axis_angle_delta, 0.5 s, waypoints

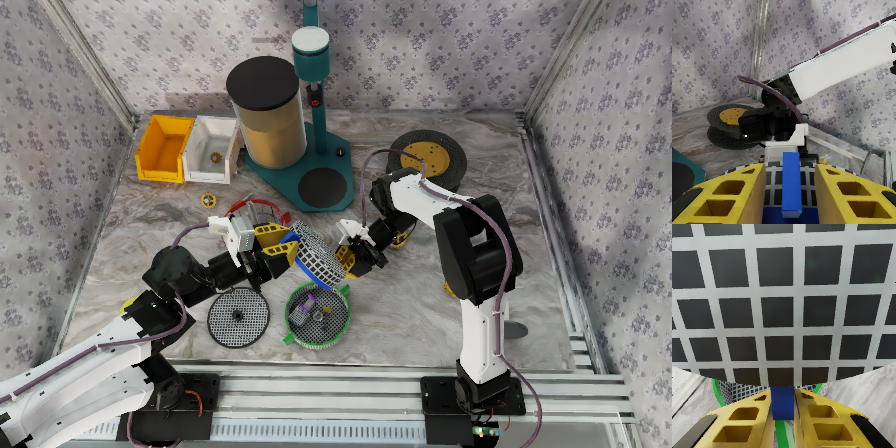R 230 -42 106, -53 74 -42, 85 49 -22, 8. L 217 48 269, 50 -87 1, -85 -49 20, 26. Camera -84 -49 877, 48 2 -88, 1 -100 -2

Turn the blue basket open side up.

right position: 0.0 0.0 0.0; gripper: 0.0
left position: 0.0 0.3 0.2; rotation: 0.99 0.11 0.07 0.4; gripper: 2.7
